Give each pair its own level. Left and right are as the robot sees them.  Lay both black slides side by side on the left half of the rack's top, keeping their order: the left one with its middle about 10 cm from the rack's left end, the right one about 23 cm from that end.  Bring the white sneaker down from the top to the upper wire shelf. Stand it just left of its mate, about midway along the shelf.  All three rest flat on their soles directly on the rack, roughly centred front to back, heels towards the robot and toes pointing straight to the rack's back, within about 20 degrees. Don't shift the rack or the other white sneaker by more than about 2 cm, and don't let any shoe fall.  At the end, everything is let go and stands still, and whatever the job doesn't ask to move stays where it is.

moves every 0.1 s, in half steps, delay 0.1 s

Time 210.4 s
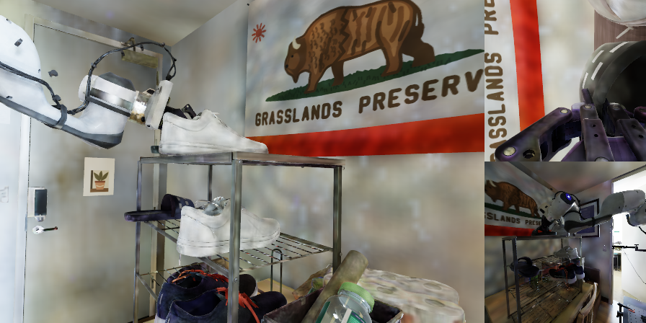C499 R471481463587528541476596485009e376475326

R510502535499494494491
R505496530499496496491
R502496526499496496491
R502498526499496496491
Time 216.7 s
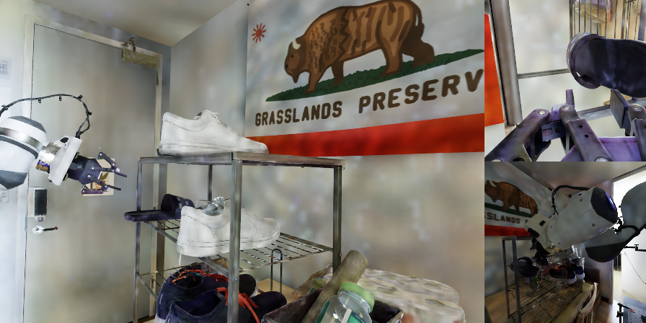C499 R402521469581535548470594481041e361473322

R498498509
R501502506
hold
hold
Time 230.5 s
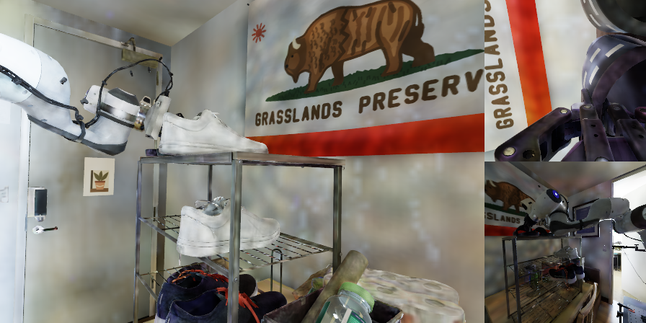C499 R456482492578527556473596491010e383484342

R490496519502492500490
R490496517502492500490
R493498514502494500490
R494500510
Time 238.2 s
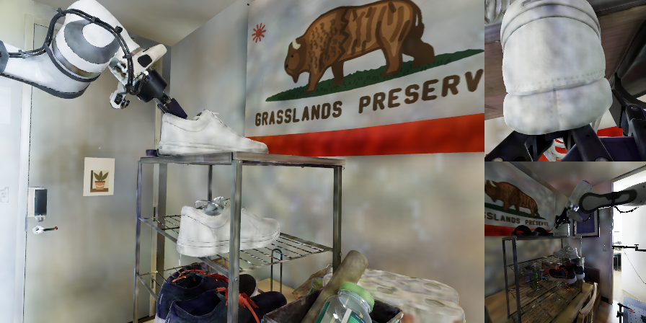C499 R463483430560568542456484589037e362471305

R500502508
R497500505
R497500503
R496500501
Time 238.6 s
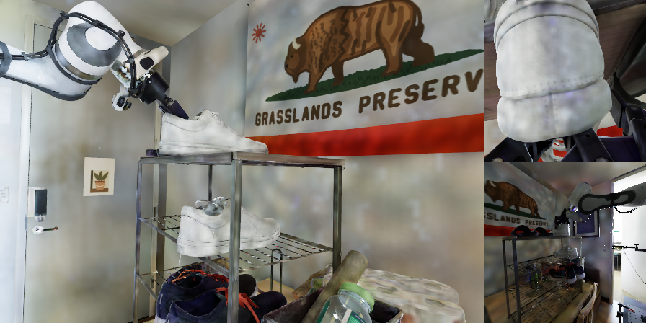C499 R463484431560568543456483588037e362471305

R496500501
R496500501
hold
hold
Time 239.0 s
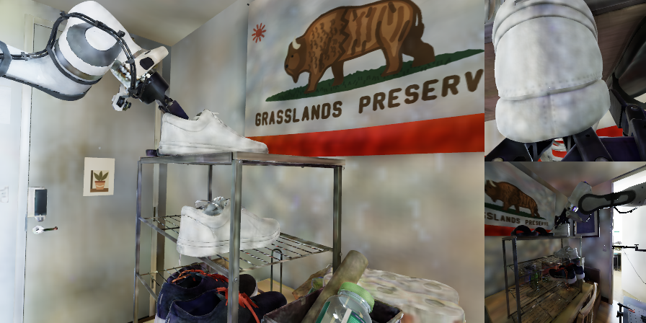C499 R463484431560568543456483588037e362471305

hold
hold
R500500498498500500462
R500500498498500500462
R500500498498500500465
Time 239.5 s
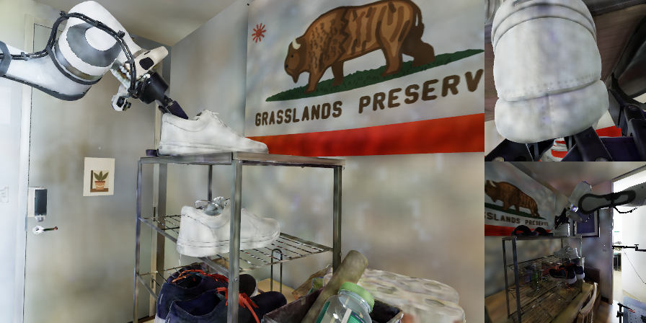C499 R463484431559568543456483588025e362471305

R501500498498500500475
R501500498498500500484
R501498498498500500491
R501498498498500500491
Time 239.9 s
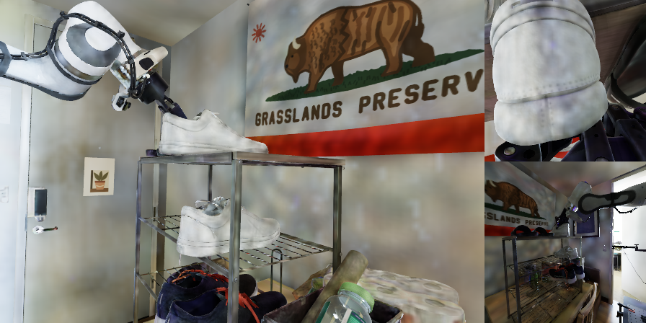C499 R462484431559568543456483588008e362471305

R501498498498500500492
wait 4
R489476490
R480456484
R455448474
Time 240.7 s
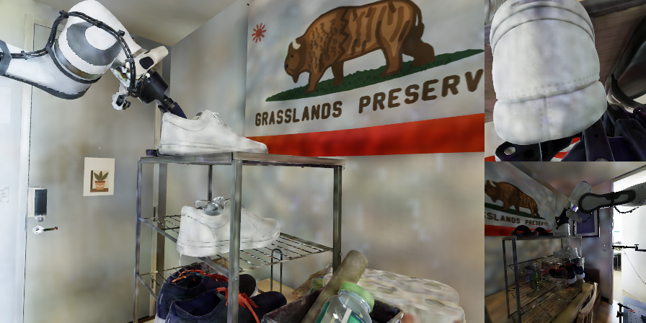C499 R462484430558570542456484589008e362471305

R433444468
R397454456504500493492
R370464444506500492492
R344480429506502492492
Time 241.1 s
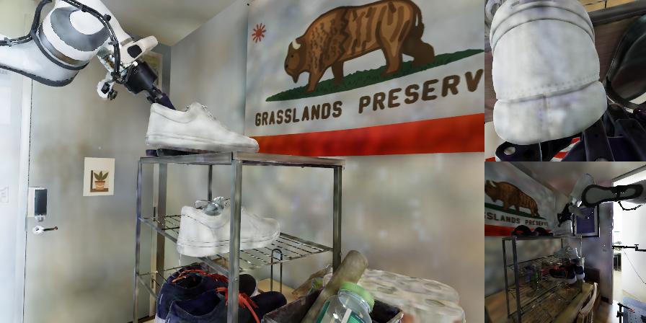C499 R451479426557571541456485588008e357471300

R326492415507506494492
R321496408507508494492
R320500404509508494492
R326510405510508491492
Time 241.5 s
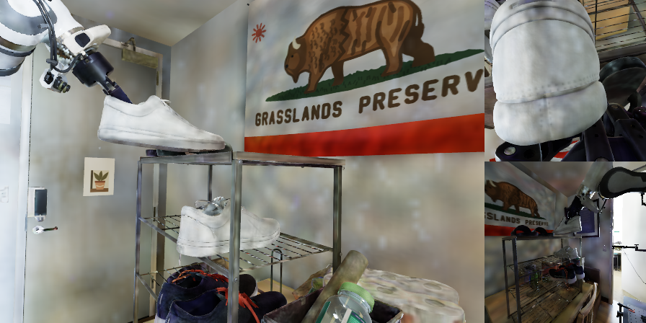C499 R428479418557572540456486589008e346474288

R330520406510508491492
R349554414510508491492
R365582421510508491492
R406622440510508491492
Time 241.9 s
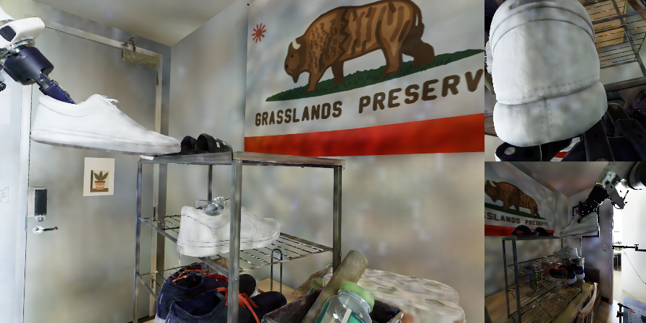C499 R402484406558572539457486589008e335482273

R442652454510508491492
R482670473510506491492
R506676492513504493492
R538660514515504492492
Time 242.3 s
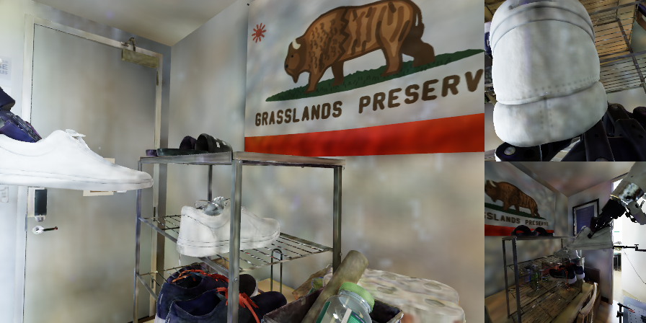C499 R390507400558573536459488590008e328490262

R559642532515502492492
R574586544514502491492
R584538552514502491492
R566500544512502489492
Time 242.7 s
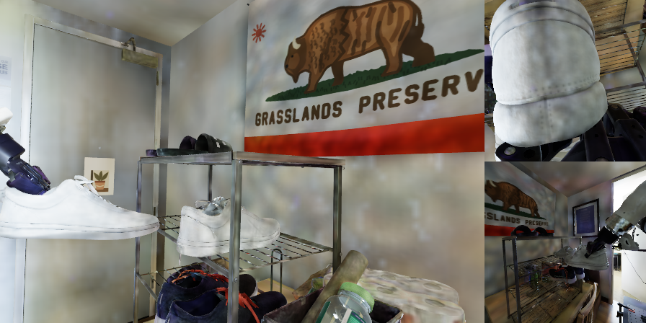C499 R397531403558573537460486590008e326490264

R543482535512502489492
R522476524510500489492
R512470518512500489492
R510468516512500489492
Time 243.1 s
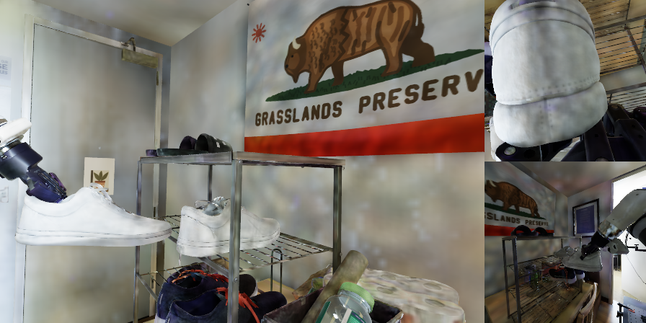C499 R401533405558573537460486591008e326488268

R510468516512500489492
R511474510508502490492
R509484504506502492492
R504492501
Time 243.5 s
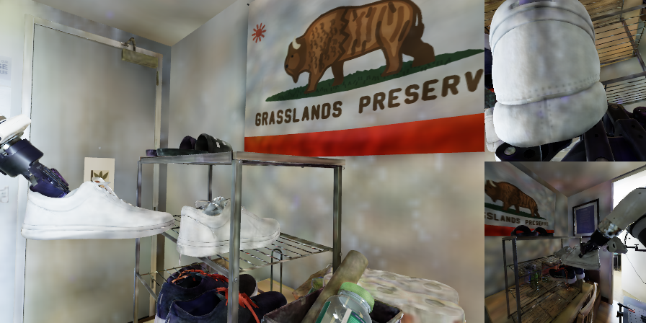C499 R403529407561569540459484590008e326488268

R501496498
hold
R499502496
R501504496
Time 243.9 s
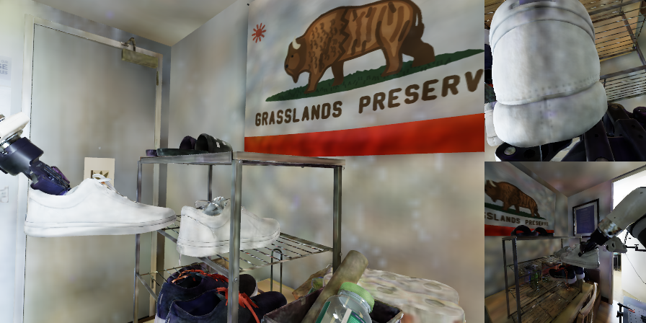C499 R403528408562568540460483590008e325488269

R501506496
R501506498
R500504498
hold
hold
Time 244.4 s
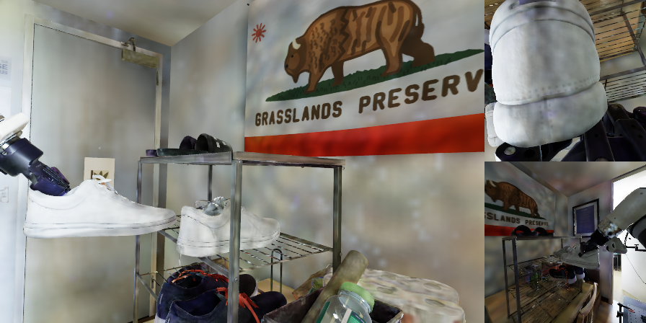C499 R403529407562568540460483590008e325489268

hold
R520502516
R542502529
R579504556
R608508577
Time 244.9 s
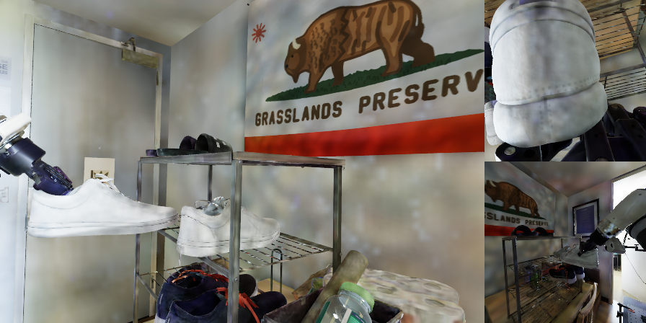C499 R405528408563566541460482590008e325487271

R630508601495498503492
R642508617495498505492
R639508622493496506492
R632508619496496507492
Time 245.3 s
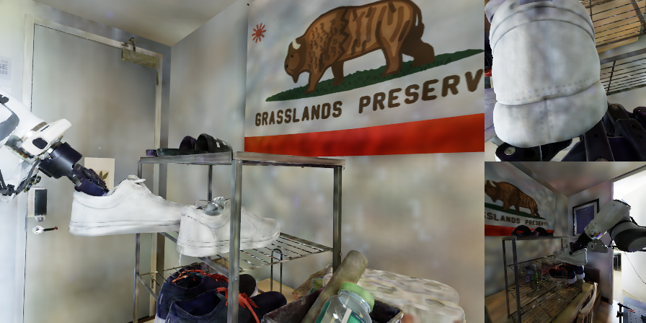C499 R423529417564565540461483590008e330480286

R614508609496496507492
R599506598497496505492
R589506590497496505492
R585506585
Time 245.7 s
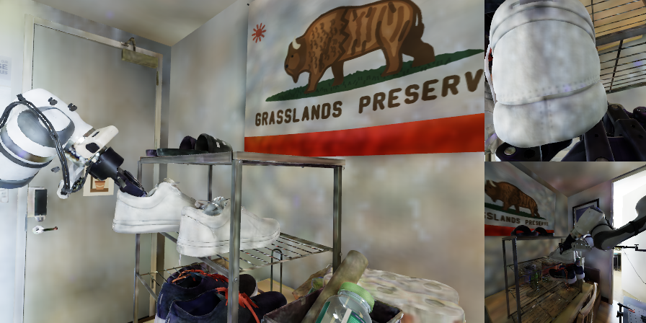C499 R440531429563567539461484591008e344473302

R580506580
R575508577
R563512568
R552514558
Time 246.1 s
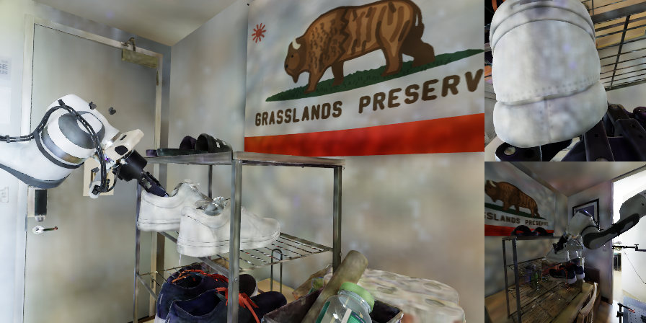C499 R451532438563568539460485590008e355472311

R542518550
R537520545
R525516535
R517510527
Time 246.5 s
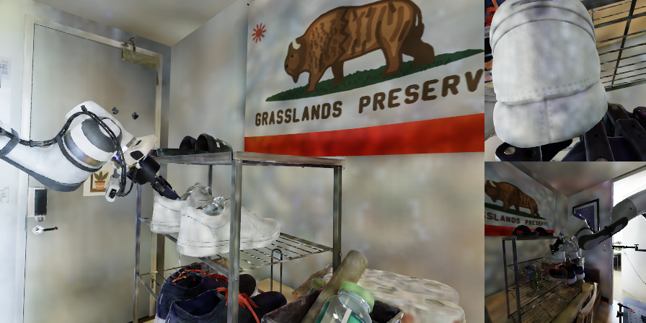C499 R457535443562568539460485590008e364472315

R509504522
R506500517
R504502516
R505502513
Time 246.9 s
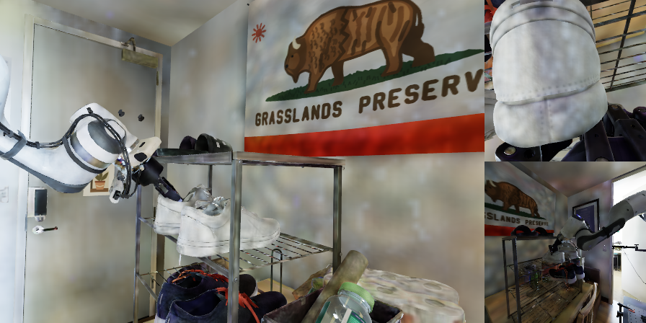C499 R458535444562568540460484590008e366472316

R505502511
R506502507
R503502503
hold
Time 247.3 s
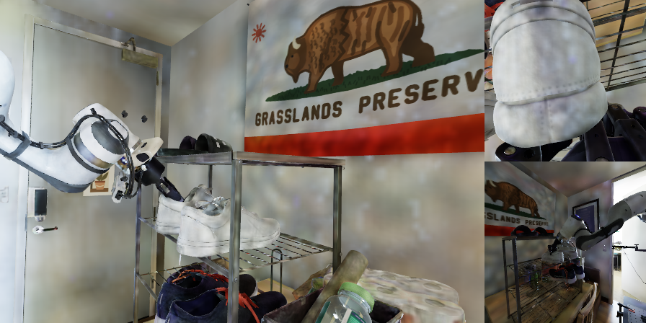C499 R458535446561568541459483590008e367472317

hold
R499502496
R499502496500502500527
R499502496500500500527
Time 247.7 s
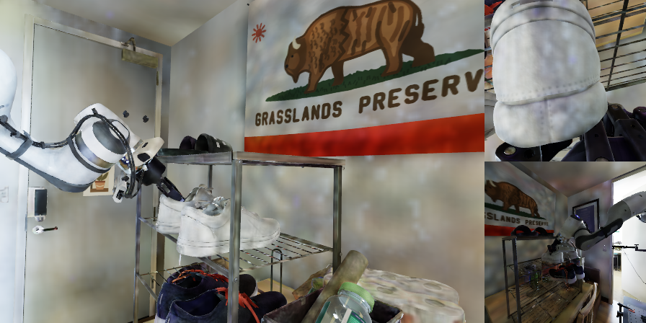C499 R459535446561568540460483590008e368472317

R499502496500500500527
R497508495498500500517
R496512493498500500508
R496512493
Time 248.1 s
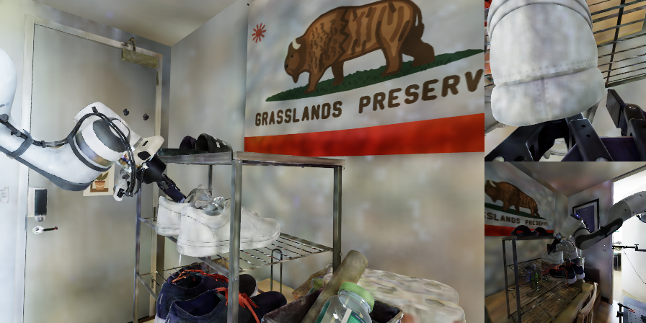C499 R459534446562568541459483590035e368472317

R496512493
R496512493
R497508495
R497504497
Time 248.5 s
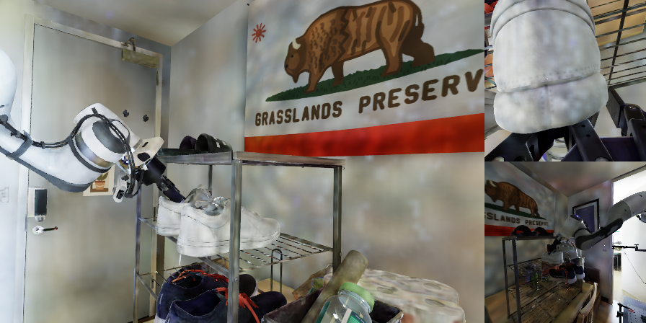C499 R459535446561568540460484590035e368472317

hold
hold
R485480489
R471464482
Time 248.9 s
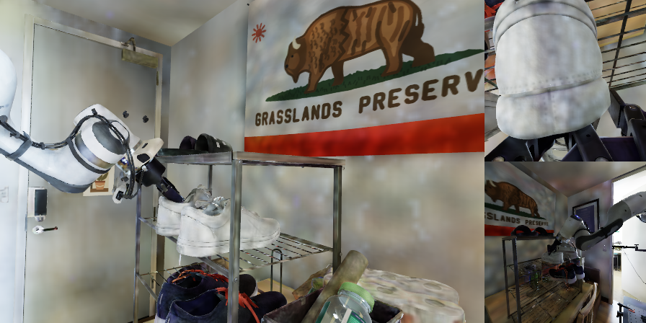C499 R458536446561568540460484590035e367472317

R457450473
R445440466
R441438458
R440438454
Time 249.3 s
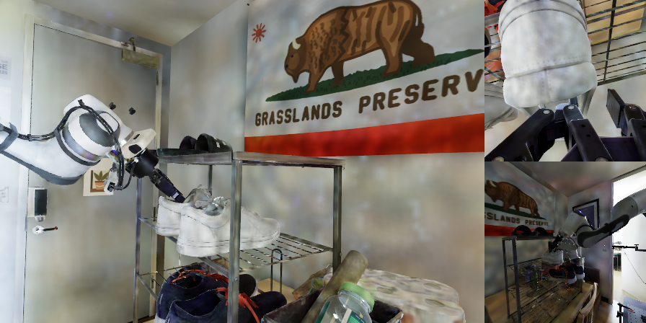C499 R453529443562567541460482590035e361472314

R437440449
R434442447
R422436438
R410430433
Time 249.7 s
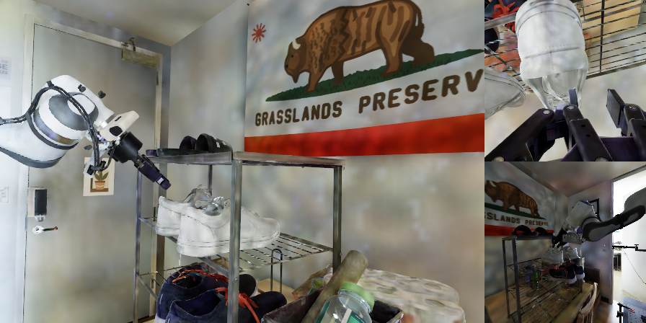C499 R445519437563567540461483590035e350472307

R415438436
R425448441
R452472460
R474490477497496505500
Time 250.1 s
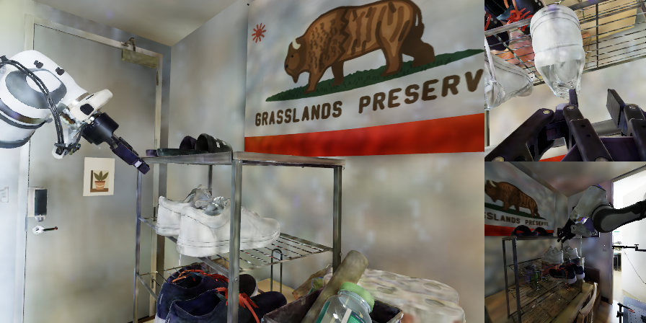C499 R433509429564566540461483591035e340474298

R492504492497496505500
R499508502497494507500
R499508506497494507500
R499506506497494507500
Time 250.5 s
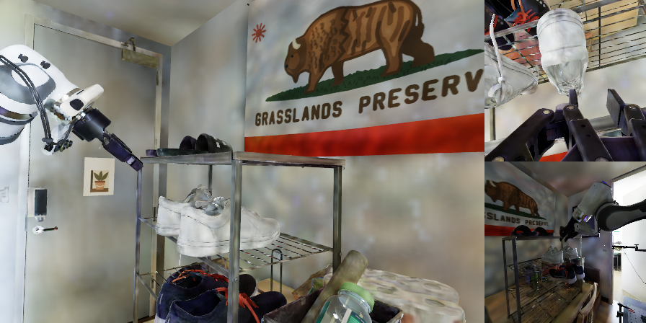C499 R431508426564566539462483591035e337475295

R498504509497494505500
R498502509
R498500509
R499498506
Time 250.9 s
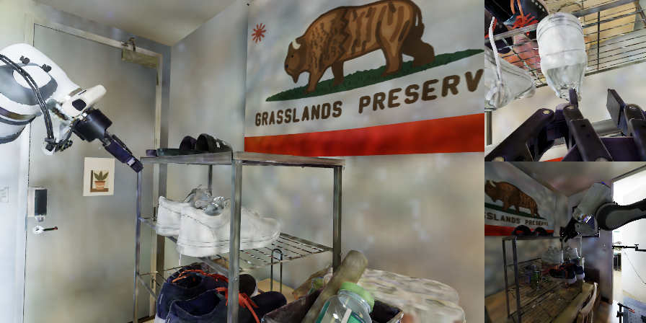C499 R431509427562568540460484590035e338475295

R501496504
R501494504
R500496502
hold
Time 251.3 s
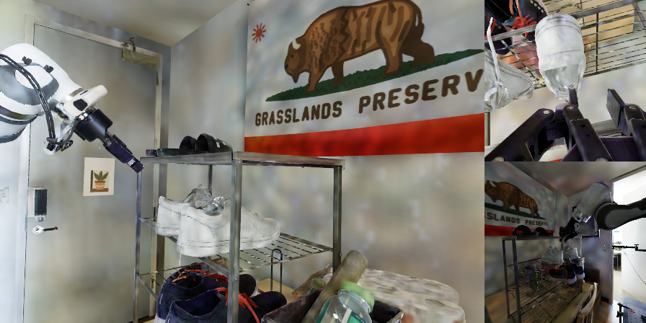C499 R431508427561568540460484590035e338475295

hold
hold
hold
hold
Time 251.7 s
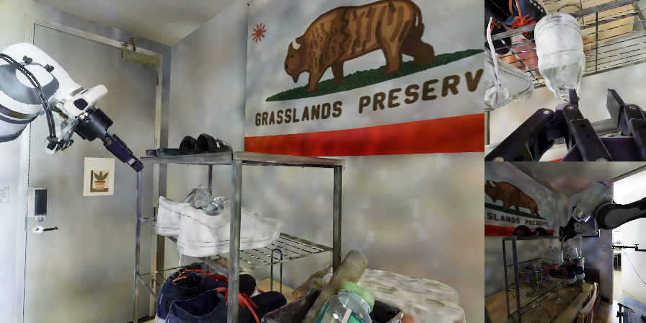C499 R431508427561568540460484590035e338475295

hold
hold
hold
hold
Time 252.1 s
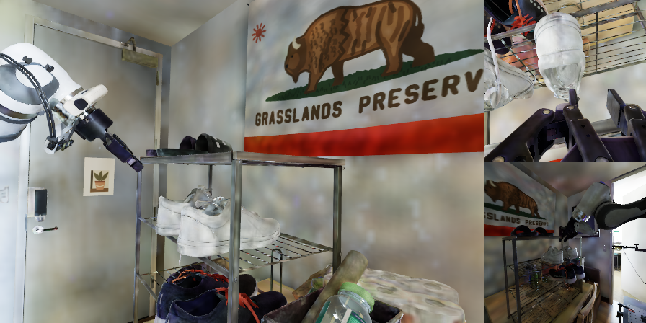C499 R431508427561568540460484590035e338475295

hold
hold
hold
hold
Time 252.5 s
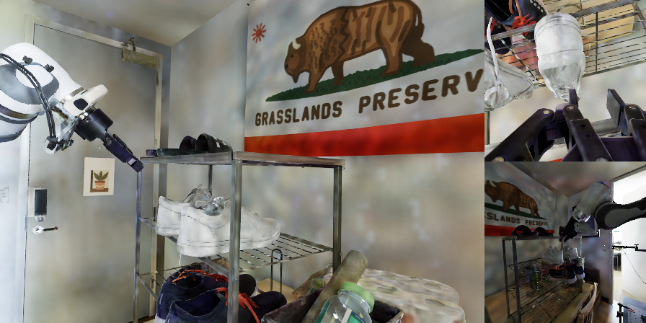C499 R431508427561568540460484590035e338475295

done
